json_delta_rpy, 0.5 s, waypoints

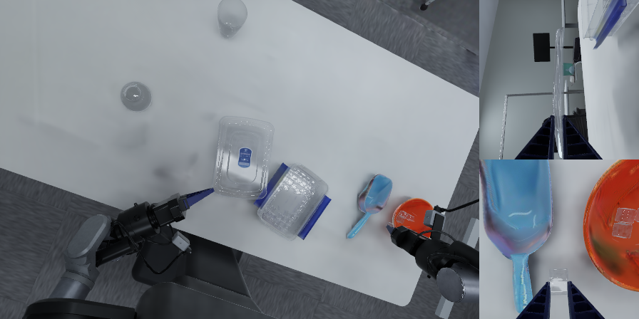R 299 -472 98, 24 -1 -97, -2 -100 0, 18. L 201 93 135, 68 -73 0, 0 0 -100, 10. Camera 278 172 852, 4 -16 -99, 39 -91 16

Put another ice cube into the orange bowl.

{"right": {"position": {"x": 30.9, "y": -119.1, "z": -6.7}, "rotation": {"roll": 0.3, "pitch": -2.2, "yaw": -12.8}, "grip": 0.00}, "left": {"position": {"x": 0.0, "y": 0.2, "z": 0.1}, "grip": 0.00}}
